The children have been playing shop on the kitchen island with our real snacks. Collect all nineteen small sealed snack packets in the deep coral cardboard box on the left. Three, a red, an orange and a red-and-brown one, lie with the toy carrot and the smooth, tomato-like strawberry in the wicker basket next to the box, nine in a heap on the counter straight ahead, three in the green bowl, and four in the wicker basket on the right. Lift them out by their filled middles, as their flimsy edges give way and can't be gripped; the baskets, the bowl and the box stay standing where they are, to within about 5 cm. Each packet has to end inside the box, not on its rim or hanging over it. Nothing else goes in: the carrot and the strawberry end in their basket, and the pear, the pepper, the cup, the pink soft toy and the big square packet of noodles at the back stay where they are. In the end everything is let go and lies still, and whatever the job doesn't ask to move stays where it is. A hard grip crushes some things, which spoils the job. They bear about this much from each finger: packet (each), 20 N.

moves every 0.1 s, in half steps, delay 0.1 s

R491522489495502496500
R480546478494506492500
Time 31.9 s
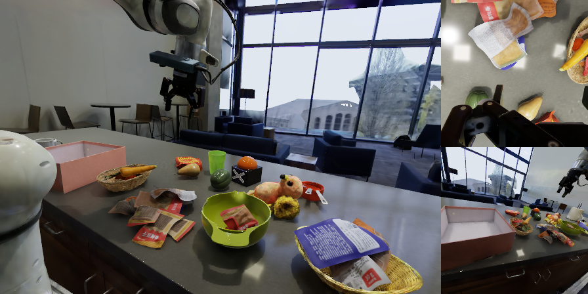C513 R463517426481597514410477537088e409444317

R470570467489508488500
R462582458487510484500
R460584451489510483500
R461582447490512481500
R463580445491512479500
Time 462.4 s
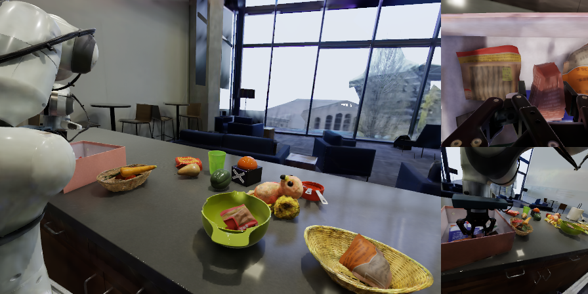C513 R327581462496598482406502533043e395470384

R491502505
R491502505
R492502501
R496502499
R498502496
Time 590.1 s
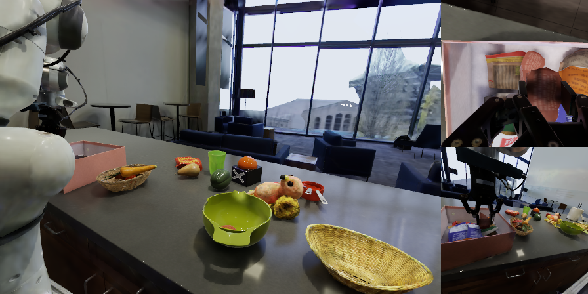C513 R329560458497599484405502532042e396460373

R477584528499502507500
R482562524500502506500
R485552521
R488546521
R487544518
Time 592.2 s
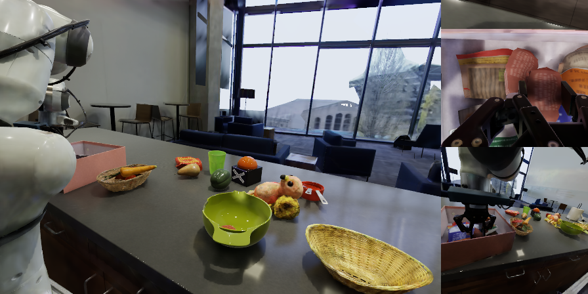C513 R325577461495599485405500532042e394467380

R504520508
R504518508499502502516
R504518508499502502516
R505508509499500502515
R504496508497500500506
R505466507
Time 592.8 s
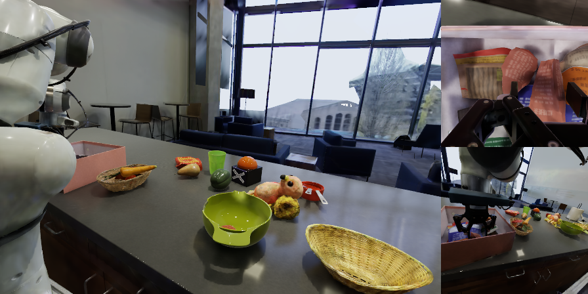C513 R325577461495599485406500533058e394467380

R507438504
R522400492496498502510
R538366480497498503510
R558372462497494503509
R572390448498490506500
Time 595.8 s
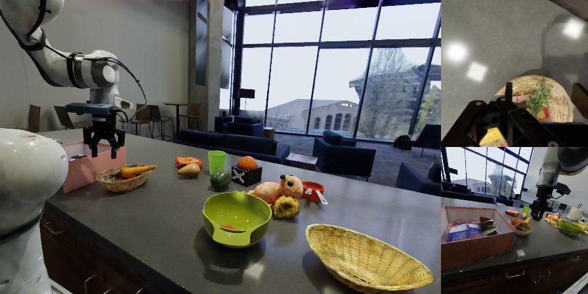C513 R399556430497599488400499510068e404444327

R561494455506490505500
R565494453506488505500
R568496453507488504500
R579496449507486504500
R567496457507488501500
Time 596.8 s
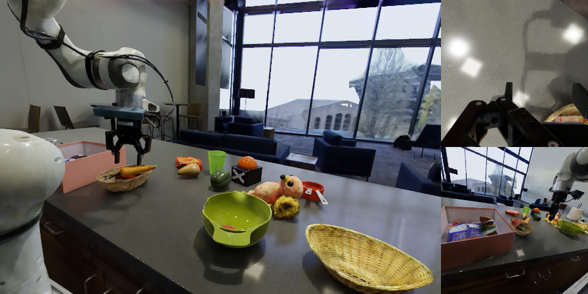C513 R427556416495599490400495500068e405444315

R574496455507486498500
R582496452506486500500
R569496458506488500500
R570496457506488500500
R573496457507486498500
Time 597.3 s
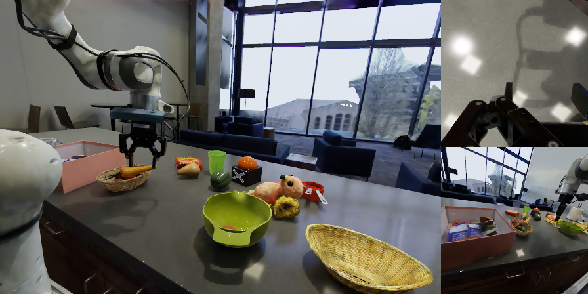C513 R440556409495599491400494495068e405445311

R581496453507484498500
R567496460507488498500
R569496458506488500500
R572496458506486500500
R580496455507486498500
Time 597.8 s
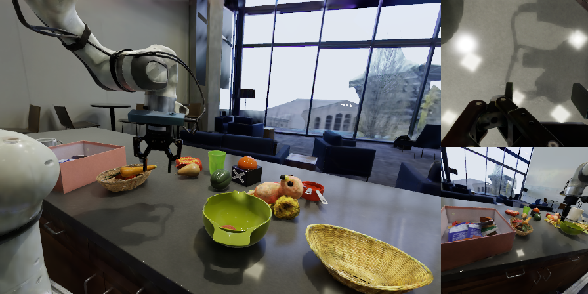C513 R454556402495600492401494490068e406445309

R568494463507488498500
R569494461507488498500
R573494462506486500500
R582494459506484500500
R569494467504488498500
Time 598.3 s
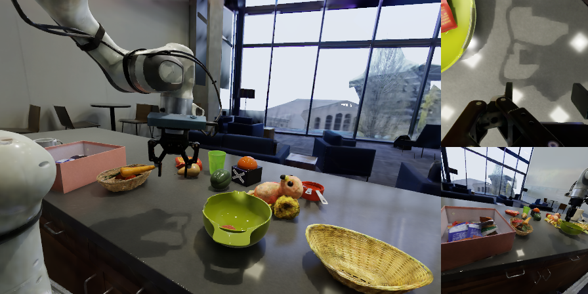C513 R468557395495600494401494485068e407445308

R575492469504488498500
R581492469504486498500
R591492466504486498500
R580494473504488498500
R583496470501488498500
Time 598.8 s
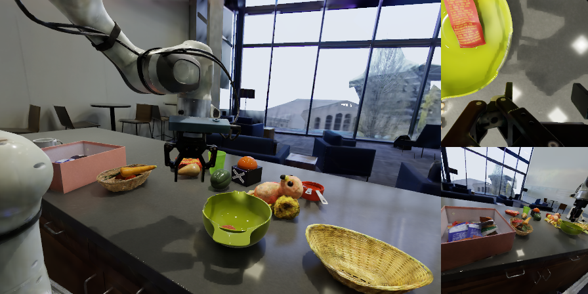C513 R481557388495600497402495480068e408445309

R585498470501486498500
R594498466501486498500
R581498472501488498500
R580512473503488497500
R580524473503486497500
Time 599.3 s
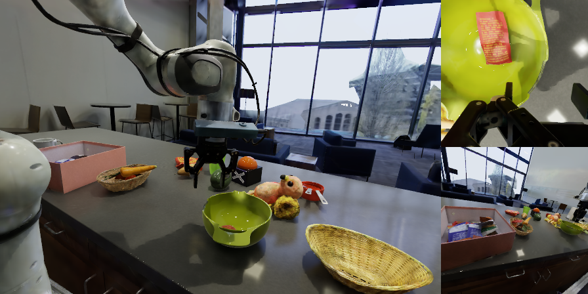C513 R494558382496600497403495475068e413445313

R581534472503486497500
R570530475501486498500
R555534484501488498500
R540534492503490500500
R531534500504492501500
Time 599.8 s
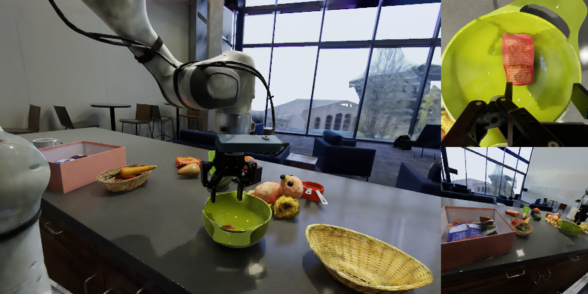C513 R505565376497600497405497470068e418444319

R524530502504494501500
R520524504506496502500
R518518507506496502500
R518514507506496502500
R516512509506496502500
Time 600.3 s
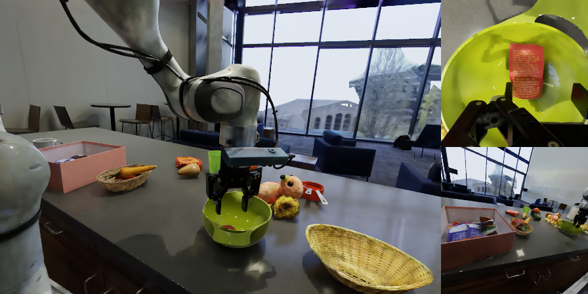C513 R507571374497600496405496468068e421444324

R516510509507496501500
R515510507507496501500
R511506509507496501500
R509500511506498502500
R507496511506498502500
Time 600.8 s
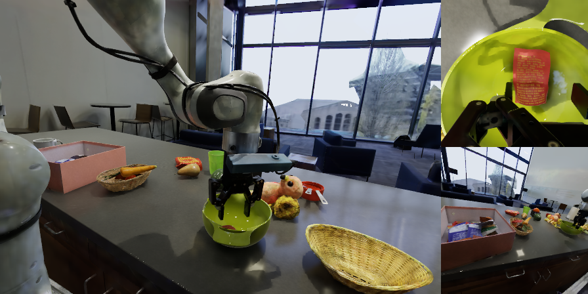C513 R509574374497600496406496468068e423445327

R505494512507498501500
R505494512507498501500
R505494512507498501500
R505494509
R503496505
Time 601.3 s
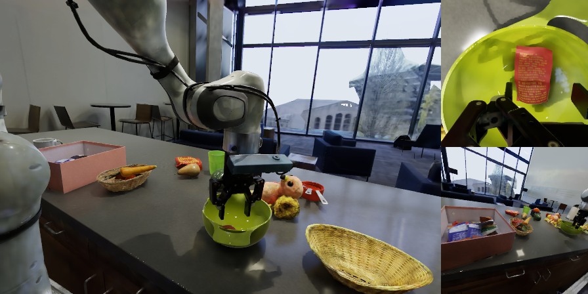C513 R509574375497600498406496467068e423445327

hold
hold
hold
hold
hold
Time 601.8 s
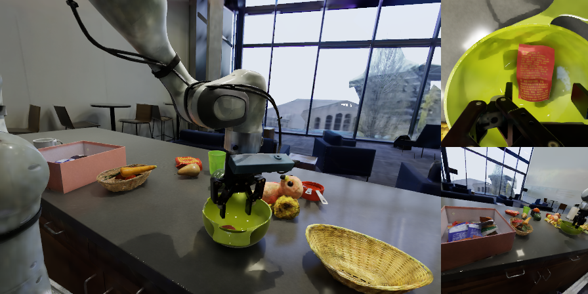C513 R510573375497600499406497467068e423445327

hold
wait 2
R499506502
R497510503
R495516503
R495520503
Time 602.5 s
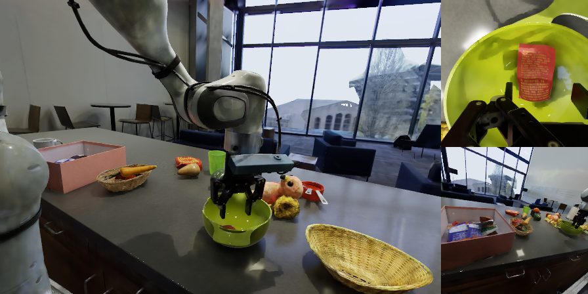C513 R510574376497600499406497467068e424445328

R493518502
R493520502501500498500
R492520501
R490522502
R489524501501498498500
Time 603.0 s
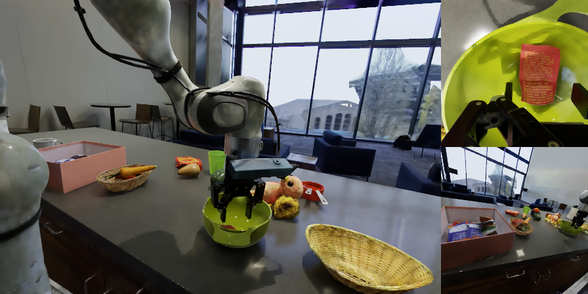C513 R510577376498600499405497467068e425445331

R489524501
R489524501
R487524503501498498500
R489524504
R489522504
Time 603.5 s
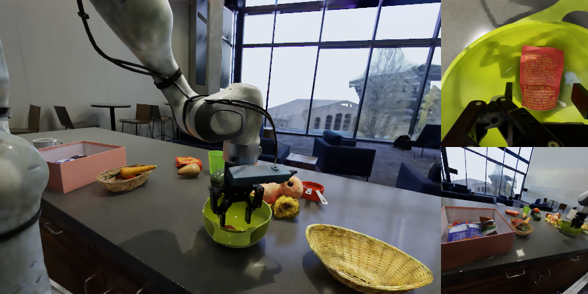C513 R510581376499600499406499467068e426446333

R490522502501498498500
R490522502
R489524501
R487524503
R487524503
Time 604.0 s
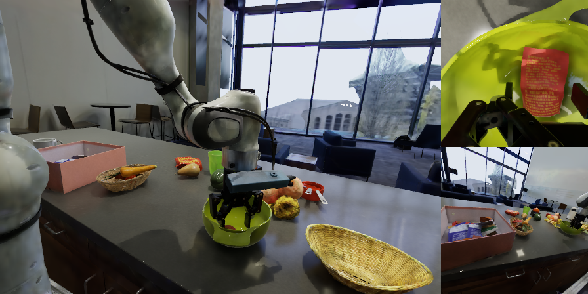C513 R510585376500600499406499467068e428446335

R489522504
R490522502
R490522502
R490522502
R490524502
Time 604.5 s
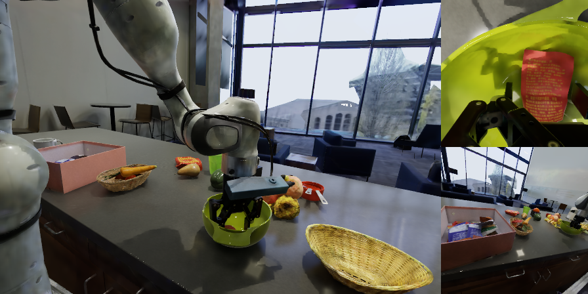C513 R510588376500600499406499467068e429447338

R489524504
R489520504
R489512501
R487510500
R486508498
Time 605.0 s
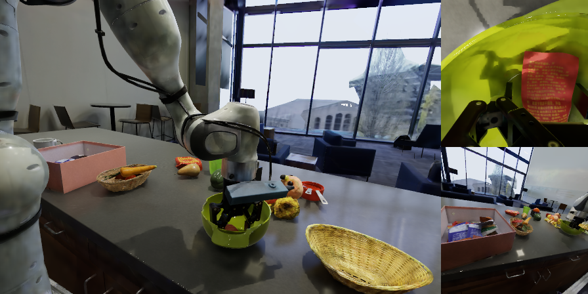C513 R510590377500600499406500467068e430448340

R486508498
R486508498
R486508498
R487508497
R488506498
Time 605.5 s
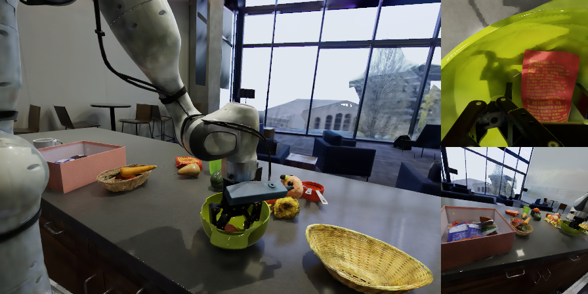C513 R510591377500600499406500466068e430448340

R500500500
hold
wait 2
R500498500500500500491
R500494500500500500491
R500496500500500500492
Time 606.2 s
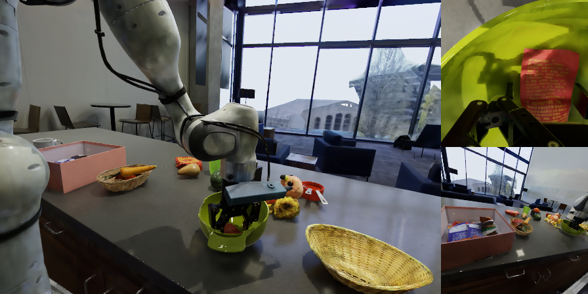C513 R509591377500600500406500466059e430448340

R500496497
R500496497
R501496496
R501496496
R500496497
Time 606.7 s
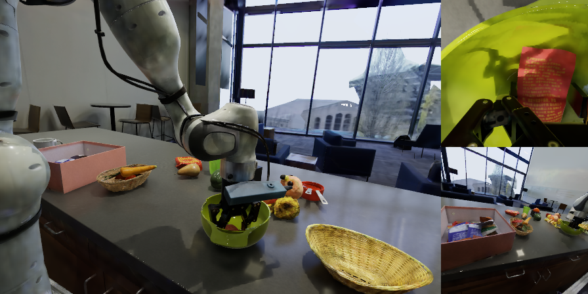C513 R509591377500600500406500466059e430448340

R500496497
R500496500
R500496500
R500496500
R500496500
R500496500
R500496500
R500496500
R500496500
R500496500
R502496501
R502496501
R502496501
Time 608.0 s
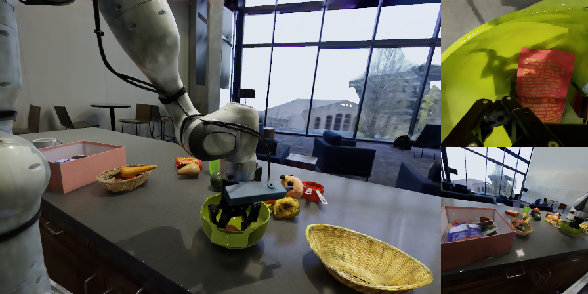C513 R509591377500600500406500466059e430448340

R502496501
hold
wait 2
R500500500500500500505
R500500500500500500505
hold
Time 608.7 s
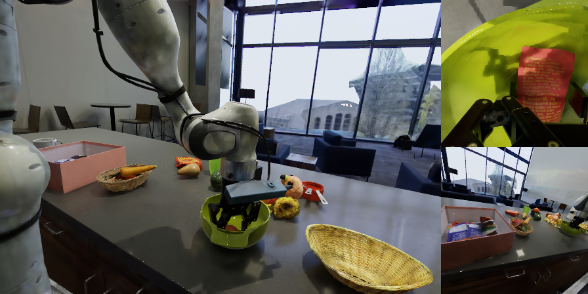C513 R509590377500600500406500466064e430447340

hold
R500500500500500500494
R500500500500500500494
R500500500500500500495
hold
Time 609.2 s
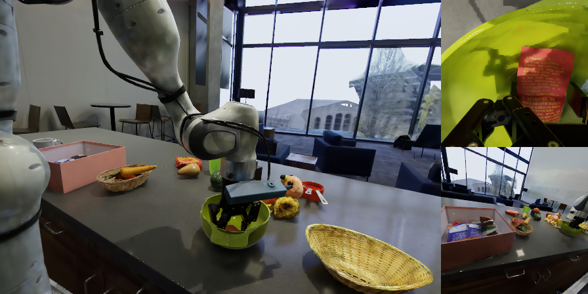C513 R509590377500600500406500466058e430447340

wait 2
R500500500500500500505
R500502500500500500505
R500500500500500500505
hold
R500500500500500500494
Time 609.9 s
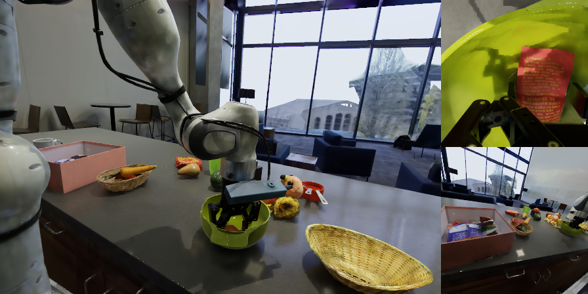C513 R509590377500600500406500466063e430447340

R500502500500500500494
R500500500500500500495
hold
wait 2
R500500500500500500506
R500500500500500500506
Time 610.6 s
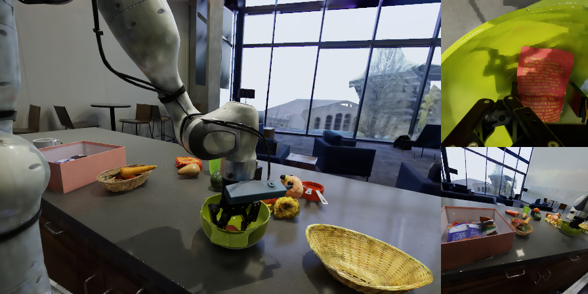C513 R509590377500600500406500466058e430447340

R500500500500500500505
hold
R500500500500500500493
R500500500500500500493
R500500500500500500494
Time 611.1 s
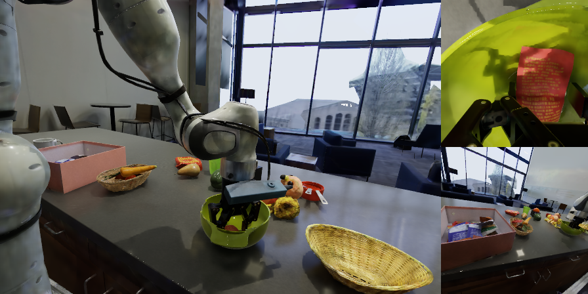C513 R509590377500600500406500466056e430447340

hold
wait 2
R500500500500500500506
R500500500500500500506
R500500500500500500505
hold
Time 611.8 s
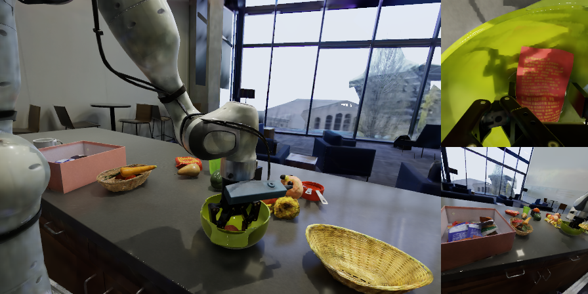C513 R509590377500600500406500466062e430447340

R500500500500500500493
R500500500500500500493
R500500500500500500495
hold
hold
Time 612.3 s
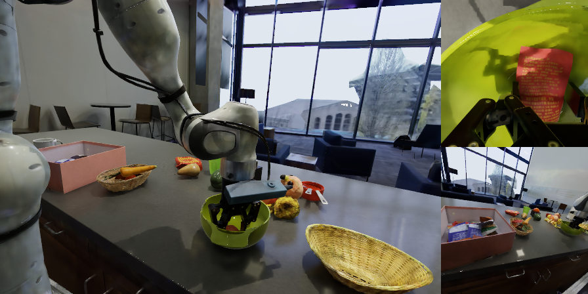C513 R509590377500600500406500466056e430447340

hold
R500500500500502500506
R500500500500502500506
R500500500500500500505
hold
R500500500500500500493
R500500500500500500493
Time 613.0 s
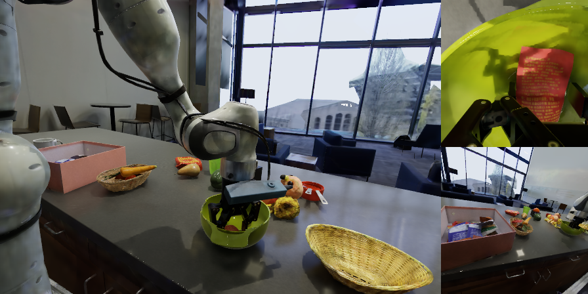C513 R509590377500600500406500466061e430447340

R500500500500500500494
hold
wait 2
R500500500500500500506
R500500500500500500506
R500500500500502500505
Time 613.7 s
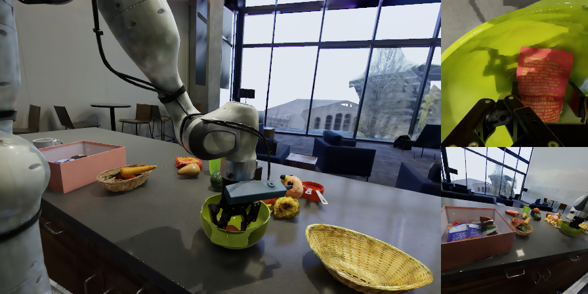C513 R509590377500600500406500466061e430447340

hold
R500500500500500500493
R500500500500500500493
R500500500500500500495
hold
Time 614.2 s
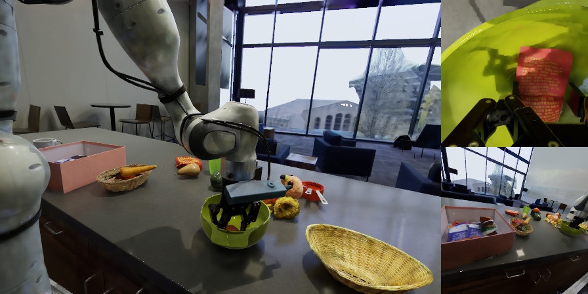C513 R509590377500600500406500466055e430447340

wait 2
R500500500500500500506
R500500500500500500506
R500500500500500500505
hold
R500500500500500500493
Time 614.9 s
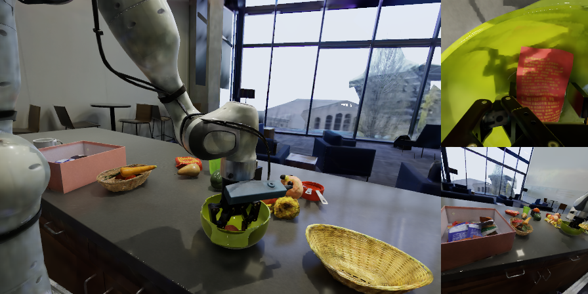C513 R509590377500600500406500466061e430447340

R500500500500500500493
R500500500500500500494
hold
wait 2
R500478500
R500458500
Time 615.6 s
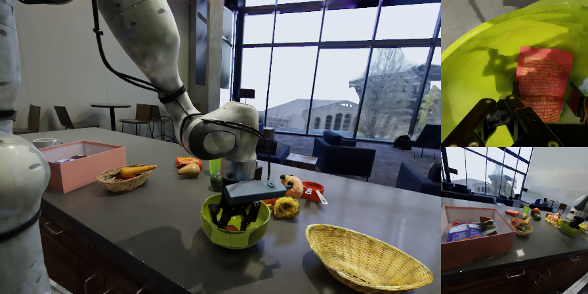C513 R509590377500600499406500466054e429447338

R500424500
R502396501
R504372501
R504360501
R502358501
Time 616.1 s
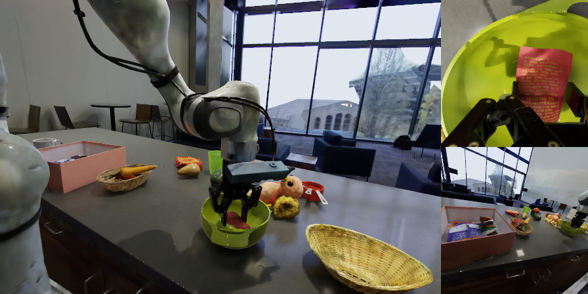C513 R510574377500600499406499466054e423445328

R500362503
R499404504
R499446504
R499482504
R502502504
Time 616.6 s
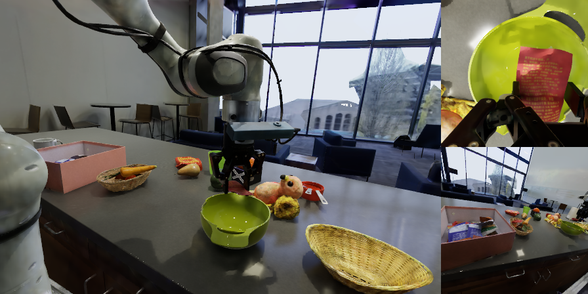C513 R509556376500600501406501466054e416444317

R503506505
R503506505
R503506505
R505504504
R506502505
R507500504
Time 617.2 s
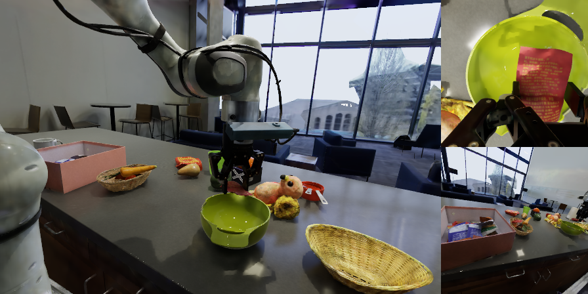C513 R509557376500600500406500466054e416444317

R505498504
R503498503
hold
hold
hold
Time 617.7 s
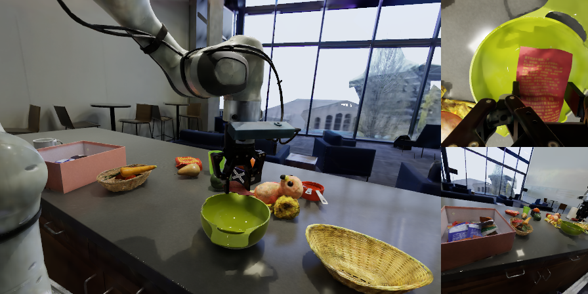C513 R510556377500600499406500466054e416444318

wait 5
R475488511500504500500
R452476523498506499500
R428470533497508497500
R411470538497510495500
R402474536498510493500
R424486519500508494500
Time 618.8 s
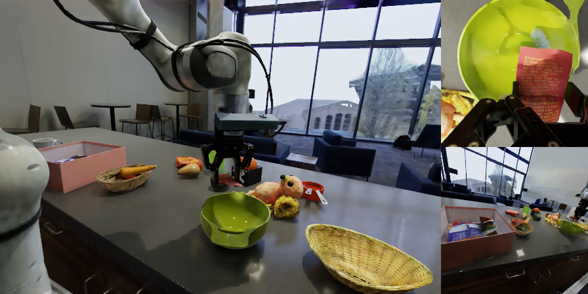C513 R500552384500600497404499471054e413444315

R423492517500508494500
R421498517498508496500
R410500524497510495500
R421502520497508495500
R420502521498508493500
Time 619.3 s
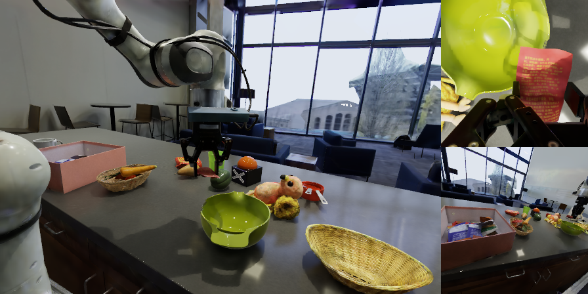C513 R486551390501600495403500476054e408445311

R417502522498508493500
R411502525498510493500
R424502519498508496500
R420502521498508496500
R415502523500510497500
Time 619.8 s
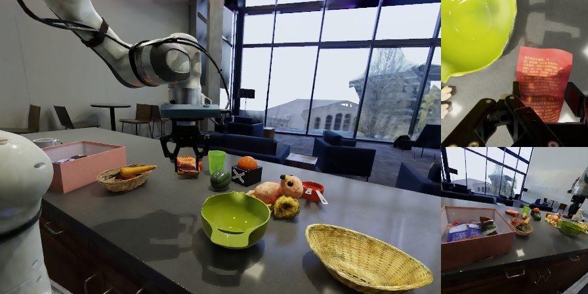C513 R473551396504600493402503480054e405445308

R406504528500512497500
R418504523501510498500
R417504524501510498500
R414504525501510498500
R406504528500512497500
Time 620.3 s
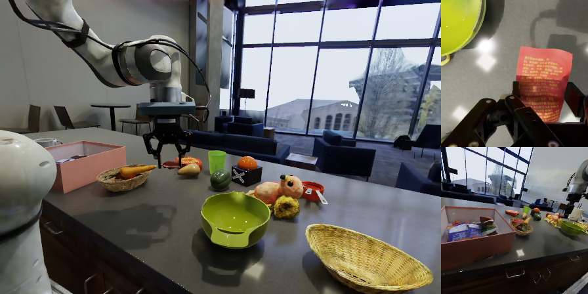C513 R460551403506599491401505485054e403446308

R421506523500510500500
R418506523498510499500
R418506523498512499500
R410506529498512499500
R424506525498510499500
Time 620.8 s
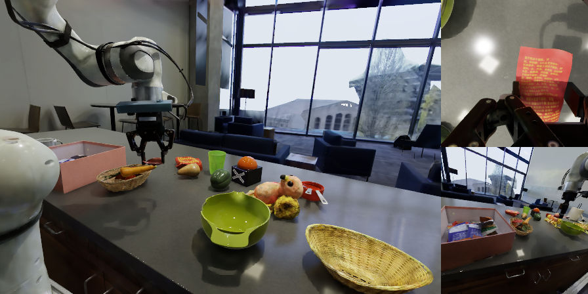C513 R445551409508599490401507491054e402446308

R424504528498510499500
R423504532497512500500
R414504540497512500500
R426504535497510500500
R425506536496510499500
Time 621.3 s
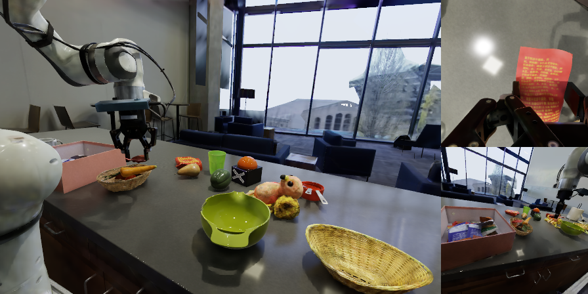C513 R431551414510599490401510495054e401445310

R422506537494512500500
R413506542494514500500
R426506535496512502500
R424506538494510500500
R421506538494512500500
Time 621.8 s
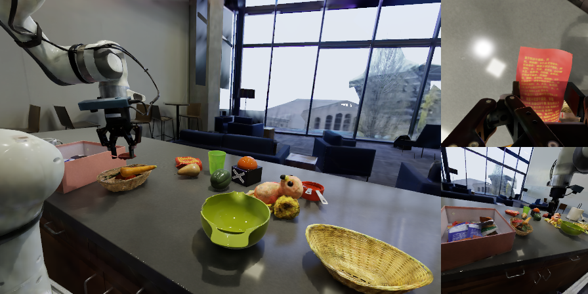C513 R417551421512599488401512501054e401444316

R413506542494512500500
R425506536494510500500
R422506537494510500500
R421508538494512500500
R413506542494514500500
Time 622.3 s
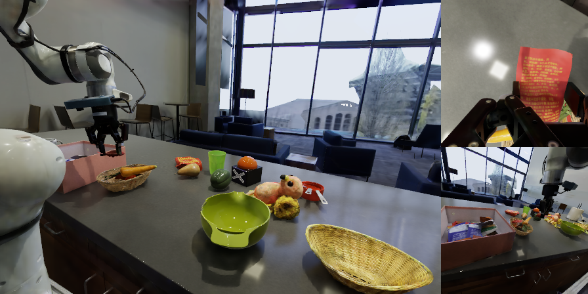C513 R404550427513598486401514506054e402444324

R425508536494512500500
R422508537494510500500
R423508539494512498500
R414506543494512498500
R431506536494510498500
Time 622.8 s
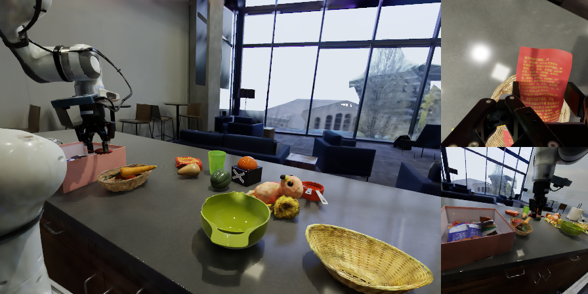C513 R389550433513598484402515512054e402444333

R433508540495508496500
R433508543494508495500
R423508548495510493500
R434508541494508495500
R430508543494508495500
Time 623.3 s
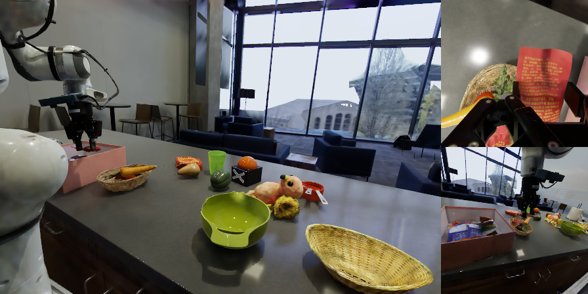C513 R375550440514597483403517517054e402446344

R429508545494510495500
R420506548495510493500
R433508543495508496500
R429510545495508496500
R427512546495510496500
